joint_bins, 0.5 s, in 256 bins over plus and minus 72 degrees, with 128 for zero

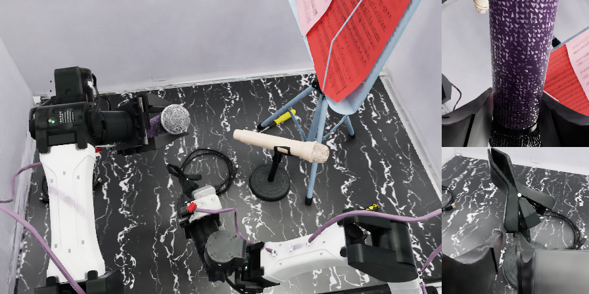R joints 79 116 69 52 63 -5, 250 149 189, 96 26 4, 26 -97 2, 13. L joints 2 89 113 -83 52 -92, 294 154 402, 34 -78 -52, 86 4 51, 43. Camera -176 141 991, 56 -8 -82, -14 -99 1

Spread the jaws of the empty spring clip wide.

128 128 128 128 128 128 78 150 123 97 128 112 192 0
